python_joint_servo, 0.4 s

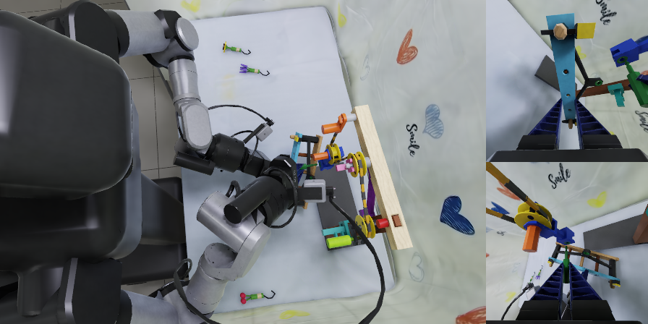R joints -28 -20 25 -131 -21 83 -30, 416 2 245, 66 45 -60, 5 -82 -57, 12. L joints -36 38 -76 -118 -33 68 -56, 399 12 138, 88 -27 -39, 17 -58 79, 26. Camera 254 -169 970, 3 27 -96, 99 -12 0
right.servo_j([-0.493, -0.349, 0.444, -2.294, -0.370, 1.448, -0.515])
right.gripper.move(0.012)
left.servo_j([-0.622, 0.671, -1.330, -2.055, -0.583, 1.182, -0.975])
left.gripper.move(0.026)

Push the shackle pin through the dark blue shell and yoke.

right.servo_j([-0.502, -0.373, 0.456, -2.294, -0.379, 1.435, -0.489])
right.gripper.move(0.000)
left.servo_j([-0.486, 0.465, -1.295, -1.692, -1.098, 1.104, -1.538])
left.gripper.move(0.012)
